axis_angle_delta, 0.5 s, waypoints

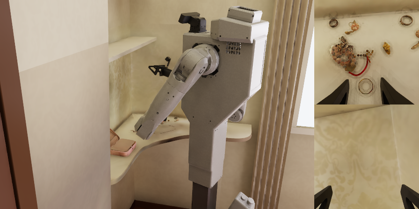R 537 -172 420, 94 21 26, 27 -94 -20, 90. L 468 -191 36, 31 -64 -70, -93 -35 -9, 40. Camera -704 1462 891, 56 -76 -34, -81 -59 0

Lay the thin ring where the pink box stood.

right position: 0.0 0.0 0.0; rotation: -0.99 0.13 0.01 0.1; gripper: 8.9
left position: -0.5 -0.4 -2.4; rotation: 0.19 0.98 -0.07 0.3; gripper: 4.2
